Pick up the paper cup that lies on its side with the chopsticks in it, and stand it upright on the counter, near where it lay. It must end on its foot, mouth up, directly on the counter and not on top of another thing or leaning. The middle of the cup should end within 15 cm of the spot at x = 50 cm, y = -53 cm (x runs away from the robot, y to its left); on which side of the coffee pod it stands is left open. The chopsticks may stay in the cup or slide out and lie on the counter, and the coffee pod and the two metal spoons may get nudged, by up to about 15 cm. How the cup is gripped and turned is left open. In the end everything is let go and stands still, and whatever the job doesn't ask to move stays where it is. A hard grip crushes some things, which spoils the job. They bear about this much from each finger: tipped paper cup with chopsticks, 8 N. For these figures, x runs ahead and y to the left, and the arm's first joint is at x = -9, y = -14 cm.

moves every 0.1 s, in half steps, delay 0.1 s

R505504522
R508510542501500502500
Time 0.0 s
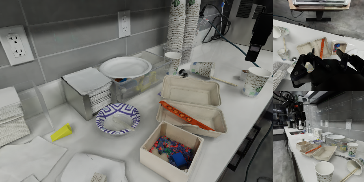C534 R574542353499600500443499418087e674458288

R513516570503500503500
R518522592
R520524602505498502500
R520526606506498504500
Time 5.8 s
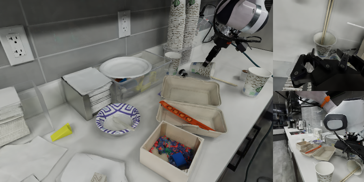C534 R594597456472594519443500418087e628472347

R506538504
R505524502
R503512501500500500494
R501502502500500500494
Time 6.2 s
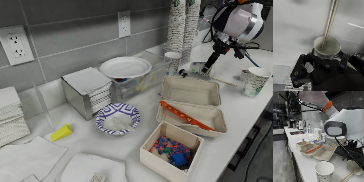C534 R595601456472594519443500418084e627474350

R496498502
R496496502
hold
hold
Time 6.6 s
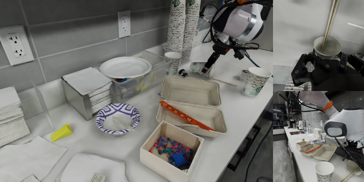C534 R594601457472594519443500418081e627474350

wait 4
R506500493
R511500489
R516500485
R520500481
R518500480
R514500481
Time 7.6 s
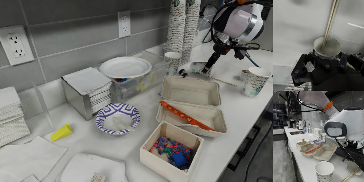C534 R596602456472594519442500418081e627474350

R511500480
R511502480
R511504480
R511504480
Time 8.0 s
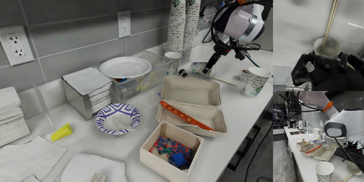C534 R596602456472594520442500418081e627474350

R511504480
R511504480
R511504480
R511504480
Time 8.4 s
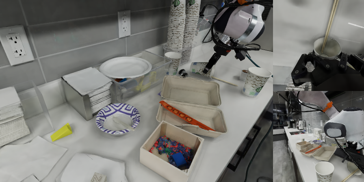C534 R596602456472594520442500418081e628474350

R508502484
R505502487
R501502493
hold
